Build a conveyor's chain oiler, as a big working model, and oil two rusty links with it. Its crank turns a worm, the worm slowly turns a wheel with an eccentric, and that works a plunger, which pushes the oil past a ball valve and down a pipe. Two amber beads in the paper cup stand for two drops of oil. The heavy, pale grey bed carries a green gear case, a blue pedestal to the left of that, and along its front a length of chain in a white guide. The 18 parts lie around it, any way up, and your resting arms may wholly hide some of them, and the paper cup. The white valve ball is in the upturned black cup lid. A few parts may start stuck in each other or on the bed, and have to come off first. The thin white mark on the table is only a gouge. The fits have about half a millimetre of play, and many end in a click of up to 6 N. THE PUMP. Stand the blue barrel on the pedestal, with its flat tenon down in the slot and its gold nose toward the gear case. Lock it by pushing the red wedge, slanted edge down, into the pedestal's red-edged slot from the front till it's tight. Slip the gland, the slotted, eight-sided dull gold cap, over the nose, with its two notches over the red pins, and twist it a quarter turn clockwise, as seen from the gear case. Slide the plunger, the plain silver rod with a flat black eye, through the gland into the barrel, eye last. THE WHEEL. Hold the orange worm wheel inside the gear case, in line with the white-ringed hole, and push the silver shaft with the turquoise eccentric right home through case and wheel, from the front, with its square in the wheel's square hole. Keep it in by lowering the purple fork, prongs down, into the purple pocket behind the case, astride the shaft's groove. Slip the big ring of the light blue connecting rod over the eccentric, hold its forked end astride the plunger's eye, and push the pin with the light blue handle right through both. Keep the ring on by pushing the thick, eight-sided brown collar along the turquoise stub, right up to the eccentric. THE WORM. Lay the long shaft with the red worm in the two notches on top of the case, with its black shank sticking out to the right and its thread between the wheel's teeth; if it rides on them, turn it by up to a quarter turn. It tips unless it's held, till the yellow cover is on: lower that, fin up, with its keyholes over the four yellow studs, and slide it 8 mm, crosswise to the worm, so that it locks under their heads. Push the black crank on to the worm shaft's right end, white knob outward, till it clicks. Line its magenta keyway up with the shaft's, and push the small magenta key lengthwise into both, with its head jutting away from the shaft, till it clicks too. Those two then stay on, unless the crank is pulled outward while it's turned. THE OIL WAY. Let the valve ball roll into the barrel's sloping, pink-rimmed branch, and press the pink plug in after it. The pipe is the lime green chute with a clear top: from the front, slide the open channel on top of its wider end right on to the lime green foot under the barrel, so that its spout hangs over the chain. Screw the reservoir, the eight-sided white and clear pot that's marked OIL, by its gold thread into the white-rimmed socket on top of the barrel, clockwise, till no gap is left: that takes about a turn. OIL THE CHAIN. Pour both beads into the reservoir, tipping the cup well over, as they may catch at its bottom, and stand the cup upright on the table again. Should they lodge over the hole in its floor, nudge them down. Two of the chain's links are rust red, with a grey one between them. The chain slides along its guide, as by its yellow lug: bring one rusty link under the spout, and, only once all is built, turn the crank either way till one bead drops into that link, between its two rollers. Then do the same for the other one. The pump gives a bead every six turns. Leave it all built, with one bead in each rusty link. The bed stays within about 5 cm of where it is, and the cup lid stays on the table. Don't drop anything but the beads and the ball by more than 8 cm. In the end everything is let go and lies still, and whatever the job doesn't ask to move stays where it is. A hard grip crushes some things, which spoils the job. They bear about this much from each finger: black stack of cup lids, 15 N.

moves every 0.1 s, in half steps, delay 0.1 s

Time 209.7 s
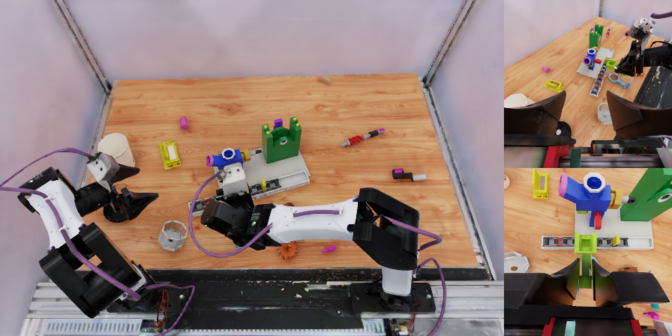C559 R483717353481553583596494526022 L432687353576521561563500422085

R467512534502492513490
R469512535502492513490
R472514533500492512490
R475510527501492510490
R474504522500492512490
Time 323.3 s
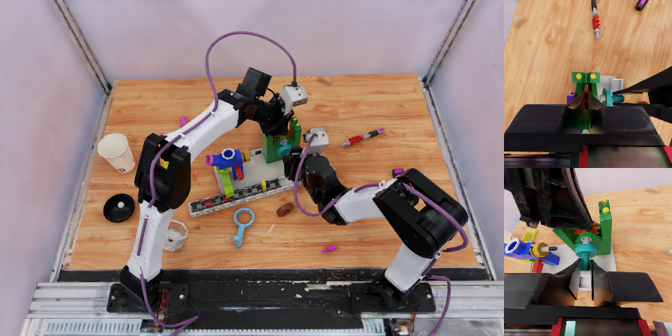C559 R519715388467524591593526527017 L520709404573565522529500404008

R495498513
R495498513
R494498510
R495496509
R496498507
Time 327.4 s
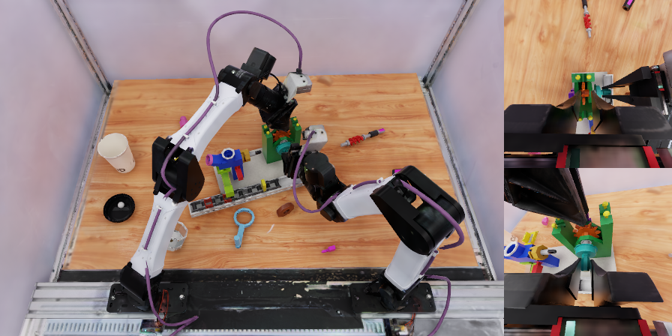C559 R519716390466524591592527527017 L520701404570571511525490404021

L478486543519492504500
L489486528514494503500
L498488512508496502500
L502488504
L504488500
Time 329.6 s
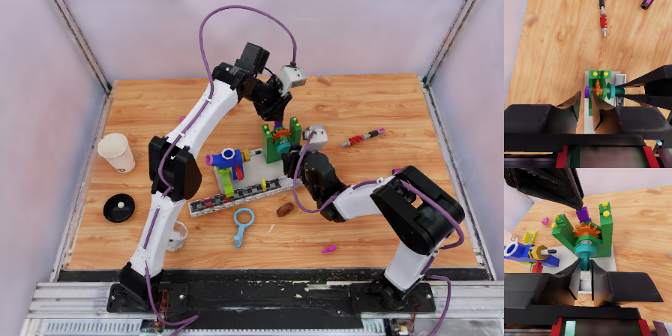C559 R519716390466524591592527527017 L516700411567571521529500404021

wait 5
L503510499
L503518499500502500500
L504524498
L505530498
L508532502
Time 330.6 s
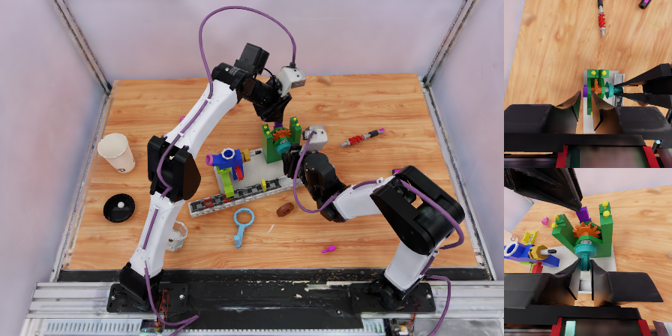C559 R519716390466524591592527527017 L515700410567571520529499404021

L510532503
L511528504
L510520503
L510512503
L508512502
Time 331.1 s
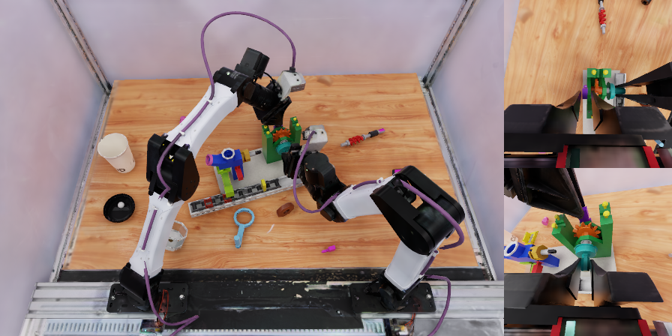C559 R519715390466524591592527527017 L516703410567571519529499404021

L507514499
L507516499
L507514499
L507508499
L503504502
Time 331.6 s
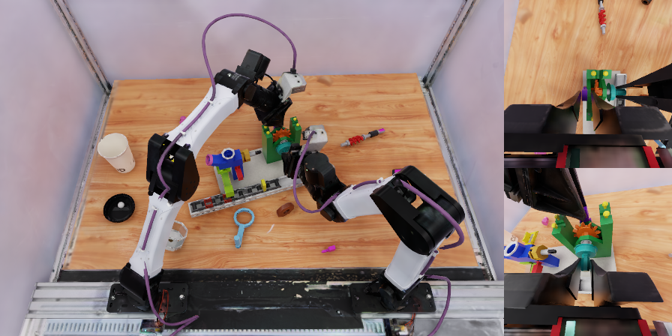C559 R519715390466524591592527527017 L516704410568571520529499404021

L499504502
L497506501
L497506501
L497504501
L497504501
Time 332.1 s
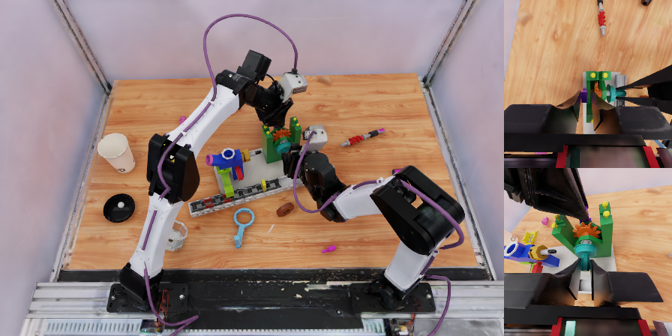C559 R519715390466524591592527527017 L517704410568571520528500404021

L497502501
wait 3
L496506502
L495510502
L495510502
L496508502
L498500503
L500498504
L500498504502500497478
L498498503502500497479
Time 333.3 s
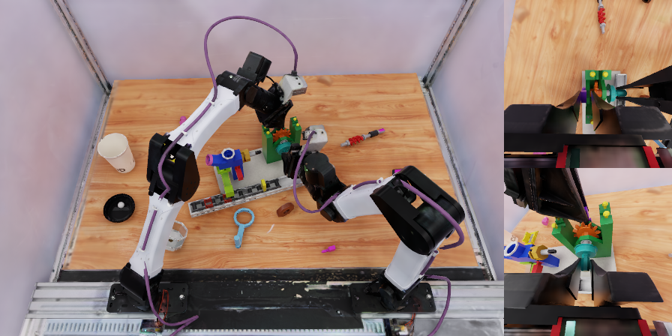C559 R519715390466524591592527527017 L517706410568571519528499404018

L498498499501500498486
L498498495498500499490
L498498495497502501490
L498498495497500501490
L498498495
L498498495
L498498495
L498498495
L498498496
L498498496
L499498497
L499498497
L499498497
L499498497
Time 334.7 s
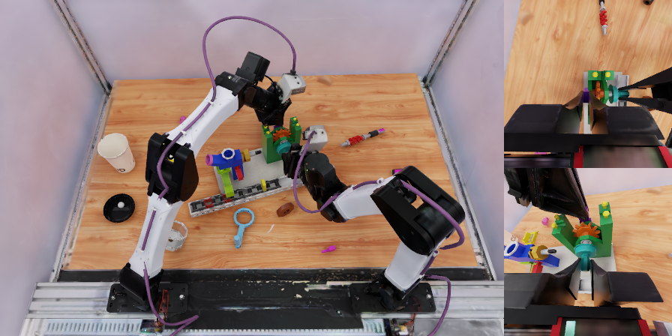C559 R519715390466524591592527527017 L517706410568570520529500404011

L499500497
L499504497
L499508497
L499508497
L499498497
L500488496
L502478497
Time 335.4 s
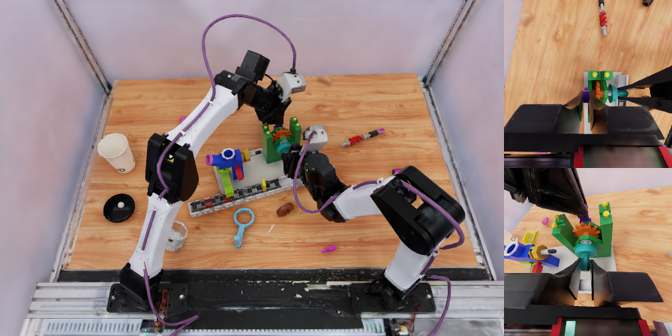C559 R519715390466524591592527527017 L517703410569570521528500404011

L502476497
L502492497
L508510502
L510524510
L513524517
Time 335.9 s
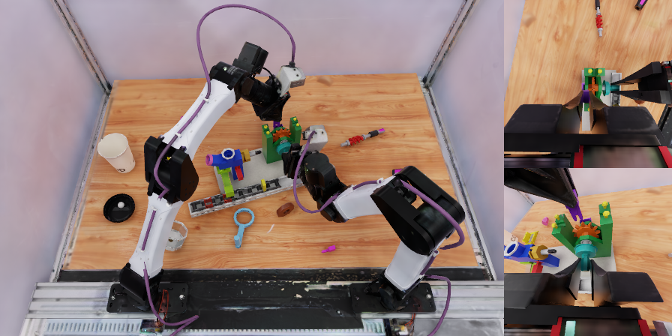C559 R519715390466524591592527527017 L515698408567571519529498404011

L516522521506500497490
L518520521507500495490
L517518523507500495490
L516520521506500497490
L513516514
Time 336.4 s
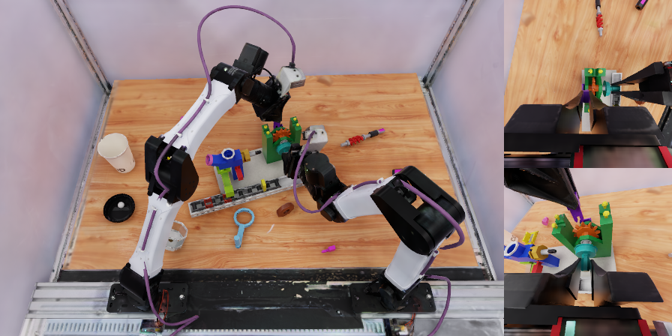C559 R519715390466524591592527527017 L515699408568571519529498404011

L509512508
L505504503
hold
L498500496
L498500496
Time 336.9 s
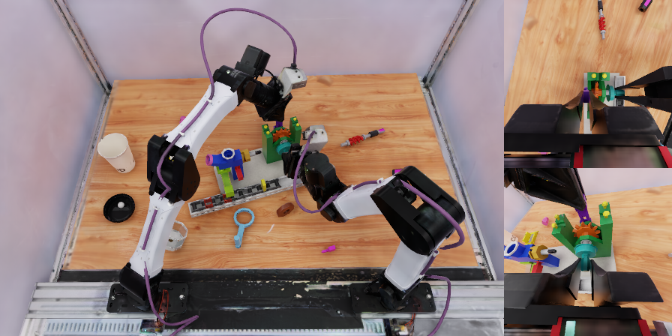C559 R519715390466524591592527527017 L517700410569570521529500404011

L498500496
L498500496
L498500496
L498500496
L498500496
L498500496
R499498506503500499490 L498500496
R498494512 L498500496
R496490519504502500490 L498500496
R492486526506502501490 L498500496
R495478529509504505490 L498500496
R497470530510504506490 L498500496
R497470526510504506490 L498500496
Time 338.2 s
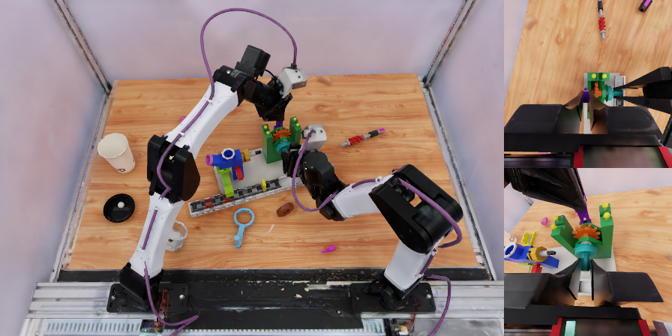C559 R518716391467524591593526527017 L517700410569570521529500404011

R497470521510504506490 L498500496
R495474518509502505490 L500494496
R494480515507502504490 L502490497
R494484510505500503490 L502490497
R492490507 L502490497
R490492506503498502490 L501490498
R490492506 L502492497
R493492508 L501490498
R493492508 L501490498
R493492508 L501492498
R493492508 L501492498
R496492507 L501492498
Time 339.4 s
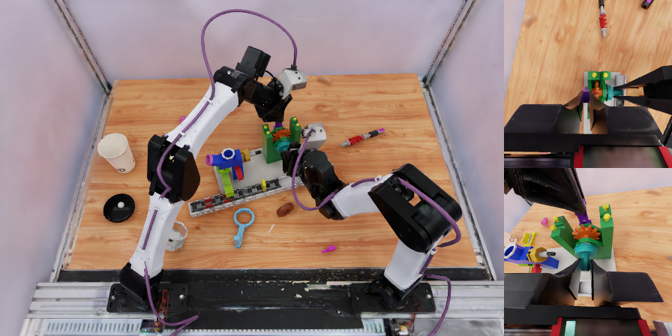C559 R518716391467524591593526527017 L517701410568571521529500404011

R497492505 L501494498
R498492503 L501496498
R496492502
R496492502
R496492502
R496492502
R498492503
R498492503
R498494503
R496492502
R496492502 L501504498
R496492502 L500508500503502499490
R496492502 L500512500
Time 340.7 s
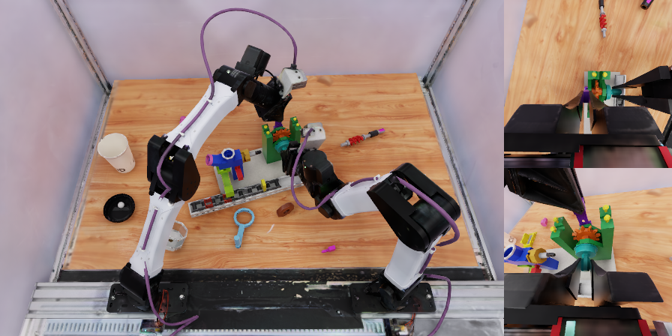C559 R518716392467524591593526527017 L516701410568571521529501404011

R496494502 L498516499505502498490
R498492503 L498518499
R498492503 L500522500
R498492503 L499526502
R496494502 L499532502
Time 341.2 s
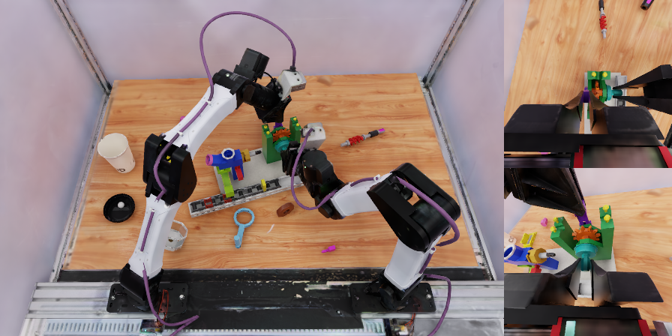C559 R518716392467524591593526527017 L517702410569569522529502404011

R496494502 L500534500
R496492502 L499532502
R496492502 L500524500
R496492502 L500516500
R496492502 L500512500
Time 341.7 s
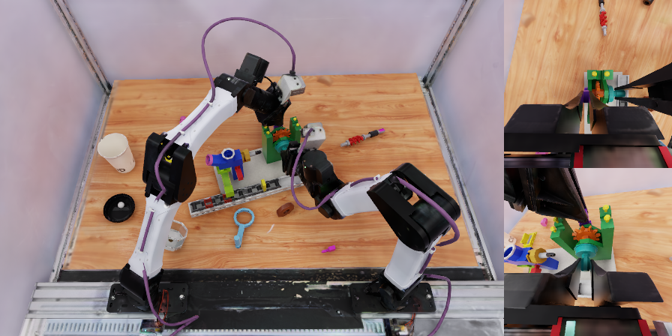C559 R518716392467524591593526527017 L517706410569569521528502404011

R496492502 L500510500
R498492503 L500510500
R498492503 L500510500
R498492503 L500508500
R496492502 L500508500
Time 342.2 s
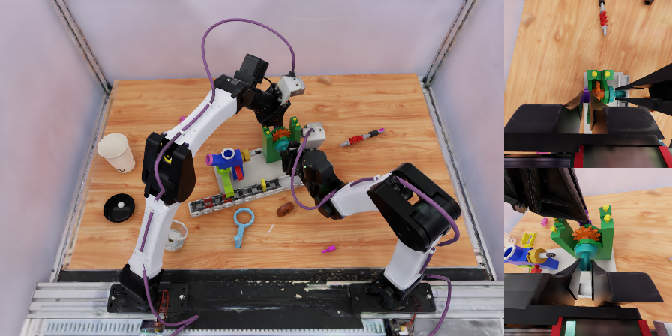C559 R518716392467524591593526527017 L516706410569569522528502404011

R496492502 L500508500
R496494502 L500508500
R496492502 L500508500
R496492502 L500508500
R496492502 L500508500
R496492502 L500508500
R498492503 L500508500
R499494502502500501518 L500506500499500502514
R502496501500500500518 L500502500500500500510
R502496501500500500517 L500502500498500499509
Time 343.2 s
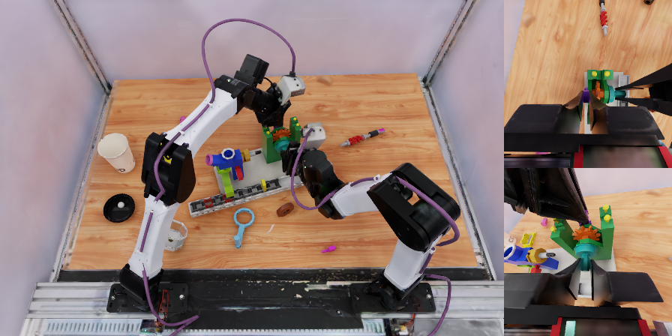C559 R518714393466521592592527528025 L517706410569569522528502404016

R509524492492500493500 L495498509
R515528474491500492500 L495486509
R520524461491500492500 L495478509
R529518436491500492500 L495472509
R539516419489502491500 L495466509
R542532405485500489500 L496464507
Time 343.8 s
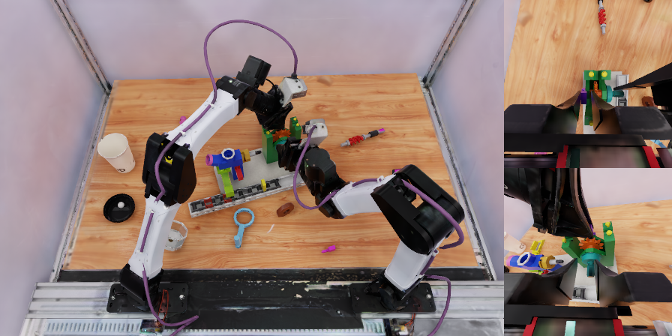C559 R517707392465514593591529530034 L517706409568570522528502404021

R539556423478502485500 L498468508
R537580443474504481500 L495460509
R532592460472506480500 L493452508
R531598462471504479500 L491444508501502494500
R529598461471504479500 L491444508501502494500
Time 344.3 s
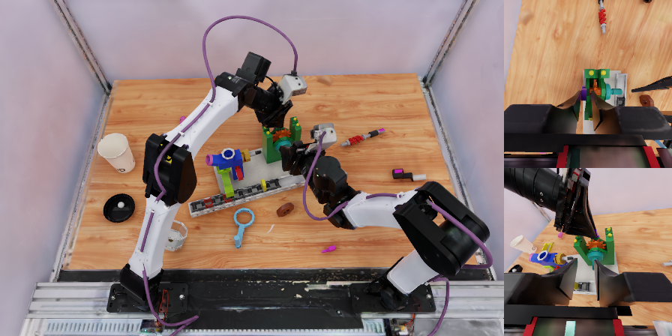C559 R519700386464508593589531532034 L516703409567571522529502404021

R529598461471504479500 L491450508502502492500
R527590465472504480500 L490460513501500494500
R521568475478502483500 L487470518
R515546486484502488500 L487462523507498495500
R509528492489500491500 L488464525508498493500
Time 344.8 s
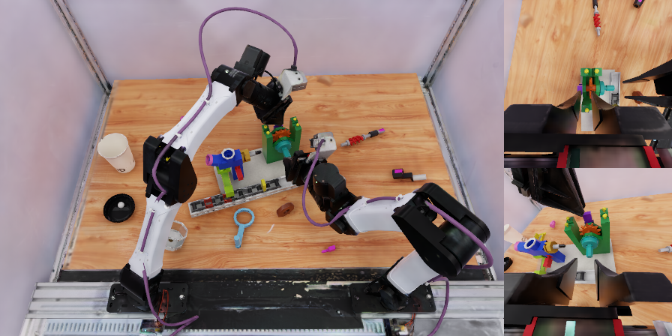C559 R521709382466519592592527529034 L516698406568571519527500404021

R506520494491500495500 L488474525507498495500
R505514496 L489474528508498493500
R503508499 L489472531510498494500
L491472532511498493500
L490472534511498493500
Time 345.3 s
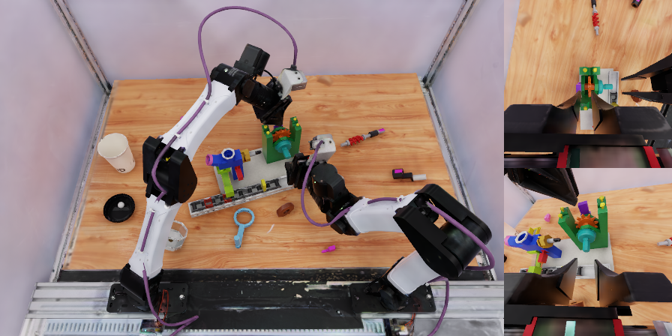C559 R522713381467524591593526527034 L515697405567572518527499404021

R499496502 L492476530510498494500
R499496502 L494484527507498495500
R499496502 L493496521
R499496502 L496508511
R499496502 L500510504
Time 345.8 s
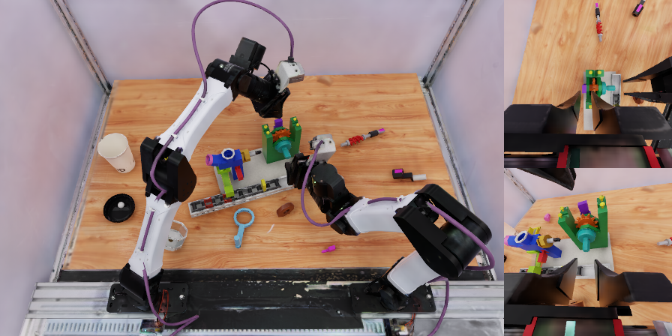C559 R522713380467524591593526527034 L515693408569569521528501404021

R497496501 L504506500
R497496501 L504500500
R497496501 L504500500
R499496502
R499496502
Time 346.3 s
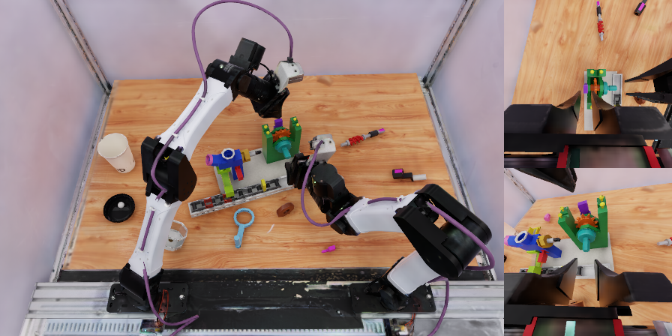C559 R522713380467524591593526527034 L515694409569569522529501404021

R499496502
hold
R497496501
R521492507500492491500 L480484482496494502500
R545488514498486483500 L461470464490488506500
R562486517498482476500 L447458452486484508500
R573490505494474469500 L449452432482476511500
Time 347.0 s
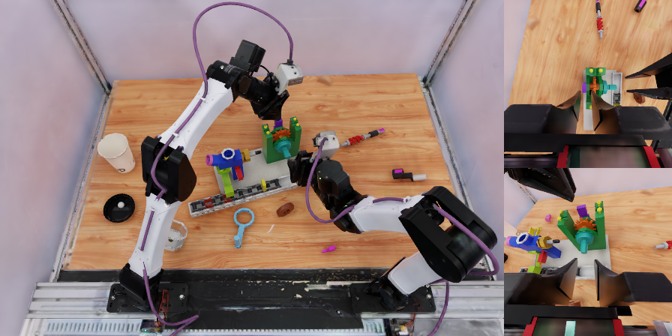C559 R526710382465524591592525529034 L514695408568570520529499404021

R570500489490464465500 L453454421481468512500
R561506482487462465500 L459470417479466513500
R559500469488460468540 L466488421478462515540
R551498458488456473540 L477502423479462516540
R554486453490454476540 L477512423479460518540
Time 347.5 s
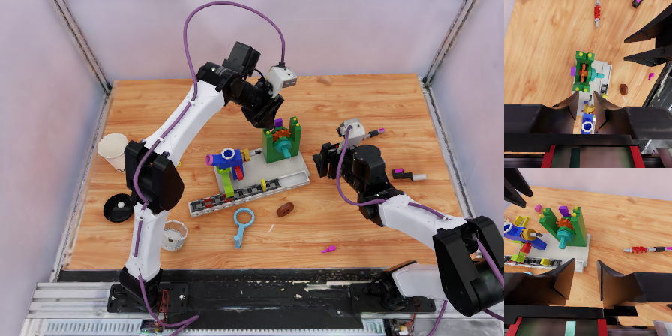C559 R543707382459531586591513539058 L508691397561576521541492409044

R553474447495454481514 L475510426481458517524
R544470435497452485510 L476504433487456515519
R535470426500452488500 L476504433489456515509
R514482439498460492500 L478496453494464510500
R507478435500462496500 L478500453497464510500
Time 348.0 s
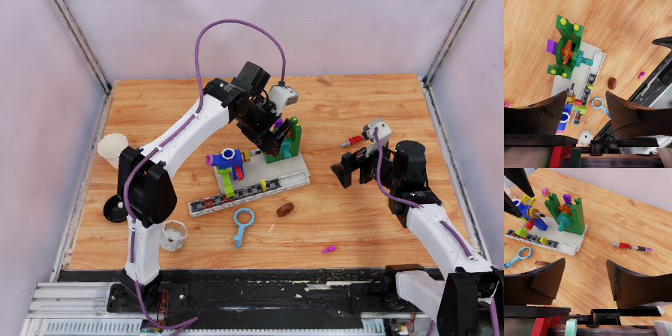C559 R557700374447534578584505554085 L506697383549585520558485420081

R503472430503462499500 L475506454497462510500
R512460417507462504500 L472518440495458513500
R509462439507470504500 L478504453497466510500
R494458433509468508500 L477506455500464509500
R486460428510468510500 L472510456501460510500
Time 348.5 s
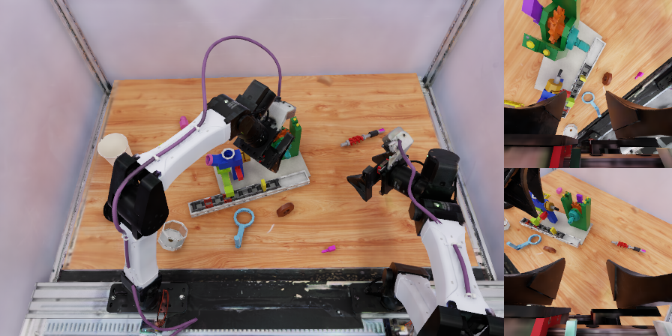C559 R562694363438530572576501565085 L504702374540589522571485431081

R489450413514468512500 L463524443501456514500
R490456432513474510500 L461530434502452513500
R480474454505476507500 L458534435507448513500
R478490474498480508500 L457530446507450511500
R481500485492486507500 L454534456511448509500
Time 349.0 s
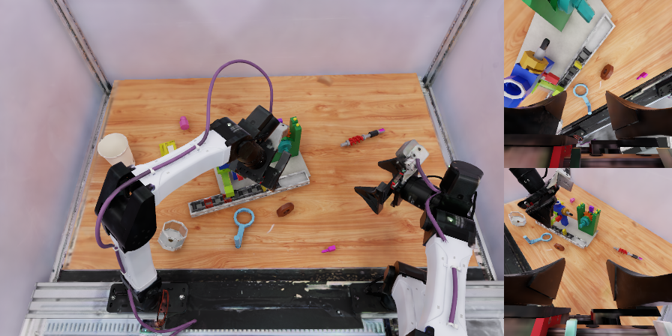C559 R563687354430520568569495572085 L500709362528592526584489446081

R487498490493490505500 L452540459514448508500
R491496492493492505500 L448546457516450509500
R492496493495492504500 L460528473514460508500
R494498494498494503500 L469524489516466504500
R496500495 L473524499515472502500
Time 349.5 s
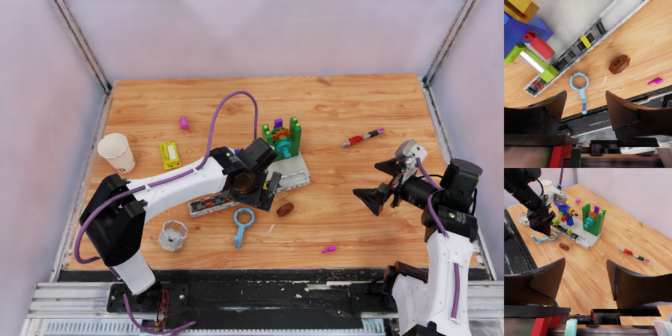C559 R561687352426521564566499575085 L494719352517593532594495465081

L466532495514474503500
L470528492511478504500
L475518495512482502500
L478510499512484502500
L476510498511486504500
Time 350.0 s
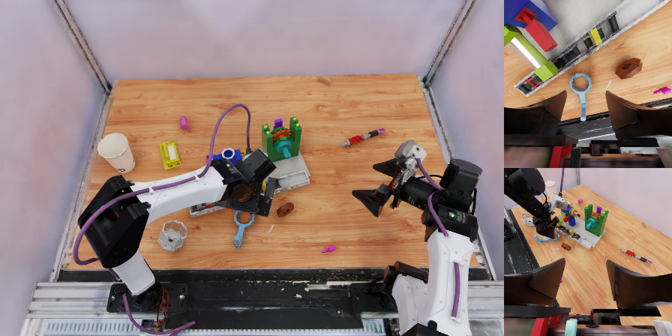C559 R561687352425520563564500576085 L491725351514592536596496474081

L474508497511486504500
L475510495511486504500
L473510494510486506500
L475504495510488506500
L478500499509488505500
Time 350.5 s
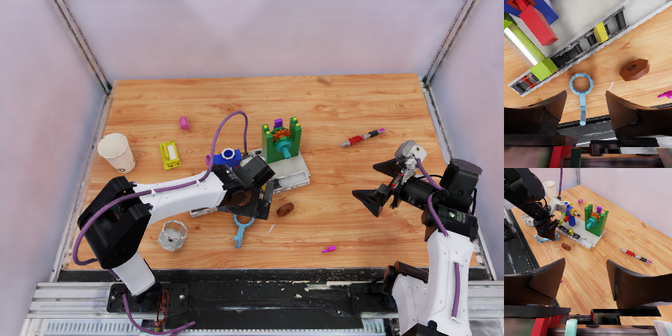C559 R561687352425520563564500576085 L491728350512592537597496477081

L477498501509490505500
L478496499509490505500
L476496498509492505500
L474496497508492507500
L478496499506494506500
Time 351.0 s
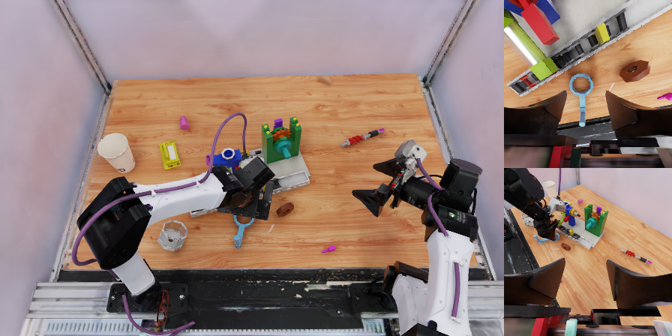C559 R561687352425520563564499576085 L489728350511591539598497479081

L486496501504494505500
L489500499
L490504497
L494504494
L496504495
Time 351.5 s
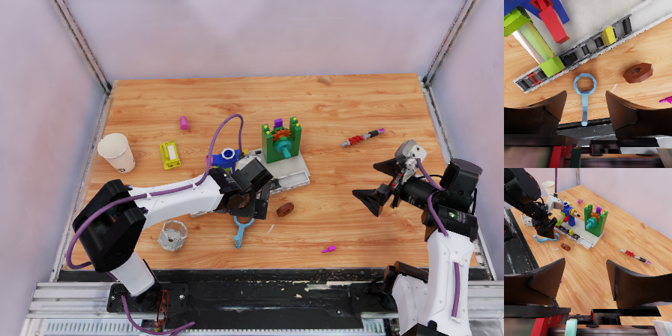C559 R561686352425520563564499576085 L488727351509590543598499482081

L498504496
L499502497
hold
hold
hold
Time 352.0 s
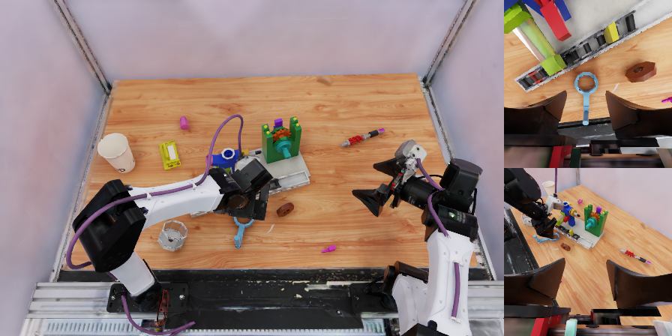C559 R561686352425520563564499576085 L487728350508591542598500482081

hold
L501516503498502499494
L500526504497502501494
L499534506
L501538507
L504536509
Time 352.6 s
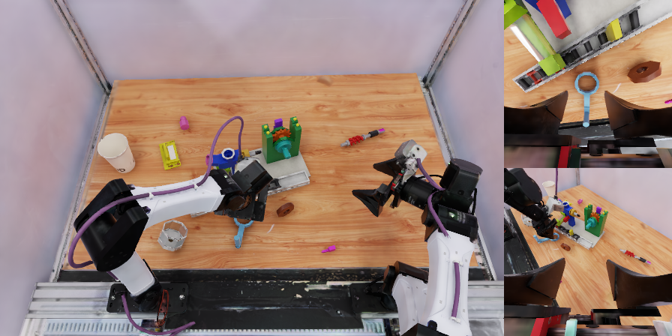C559 R561686352425520563564499576085 L487730350507591541598501482076

L506530510
L507528511
L507528513
L505528512
L505524512
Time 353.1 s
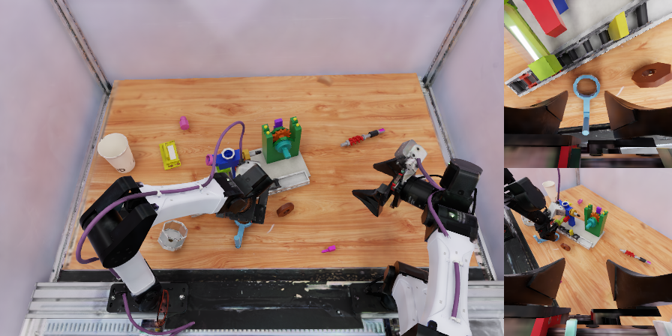C559 R561686352425520563564499576085 L487734350507591541598501482076

L504518509
L504514509
L502512508
L502512505
L500512504
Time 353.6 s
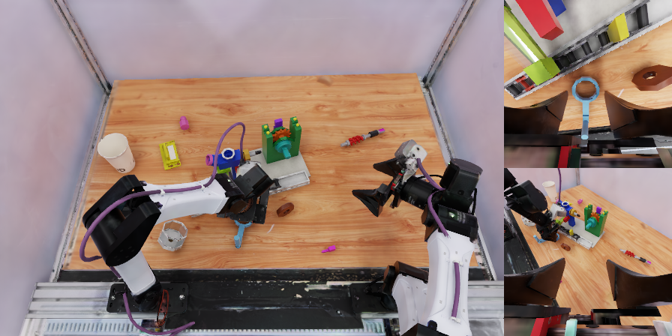C559 R561686352425520563564499576085 L488735351507591541598500482076

L500510504
L501506503
hold
hold
hold
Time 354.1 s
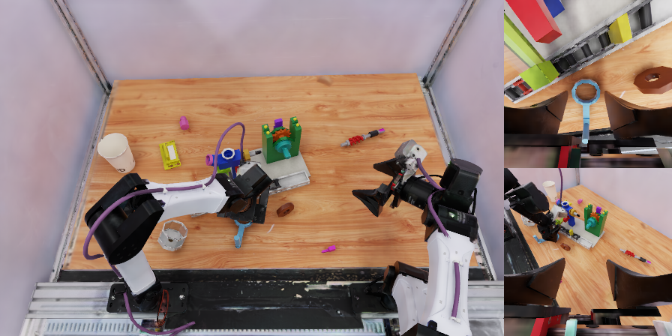C559 R561687352425520563565499576085 L488737351508591540598500481076

L498502499
L498504499
L498508499
L498508499
L500506500
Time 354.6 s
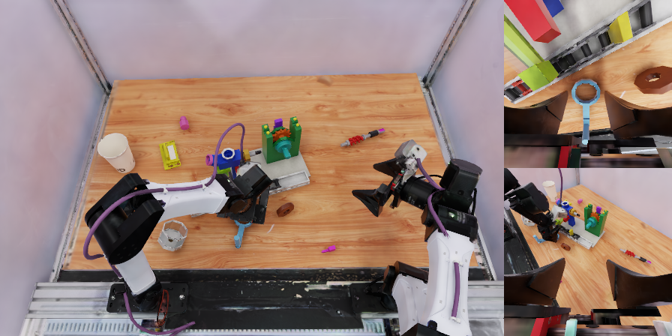C559 R561687352425520563565499576085 L488737351508591540598500481076

hold
L500502500500500500460
L500500500500500500460
L500500500500500500460
L500500500500500500460
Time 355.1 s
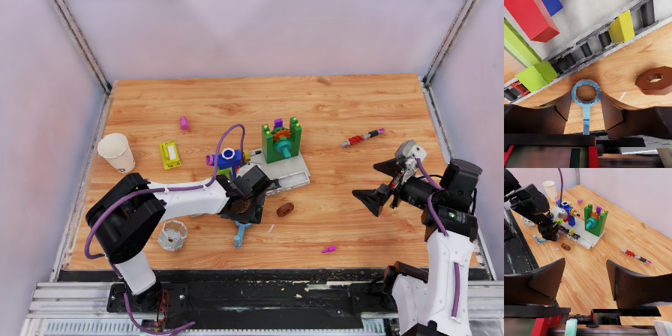C559 R561687352425520563565499576085 L488738351508591540598500481058

L500500500500500500460
L500500500500500500460
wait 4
R528482507498518499500 L500476500
R557466514498534499500 L500450500
R577452514497548498500 L506422506504510505490
R583436512499550497500 L514394512511520509490
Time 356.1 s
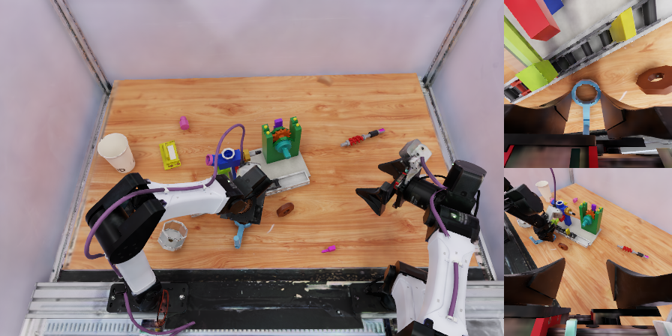C559 R565687353431521570571501570085 L487737350507592539598501480058

R560438508502538497500 L520394518515522506490
R561442502500538500500 L520408521519530511490
R565444498497542501500 L514428515522538517490
R553450496499534502500 L511446513519532515490
R556442490501540498500 L517448519522534517490
